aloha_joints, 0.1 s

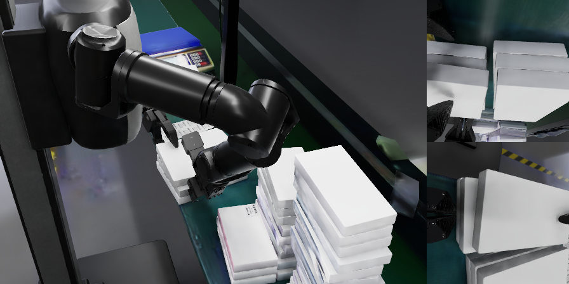R joints 94 -139 -38 -120 -44 11 -7, 228 -35 20, 3 59 -80, 99 12 12, 0. L joints 35 42 7 -109 92 56 -9, 205 159 42, 27 -80 -53, 14 -51 85, 87. Camera -41 -1039 926, 25 79 -57, 95 -30 0
[0.612, 0.732, 0.118, -1.898, 1.611, 0.977, -0.165, 0.94, 1.637, -2.427, -0.659, -2.094, -0.769, 0.197, -0.115, 0.00]

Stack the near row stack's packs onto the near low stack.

[0.597, 0.716, 0.100, -1.907, 1.619, 0.974, -0.135, 0.89, 1.651, -2.457, -0.682, -2.093, -0.793, 0.218, -0.131, 0.00]
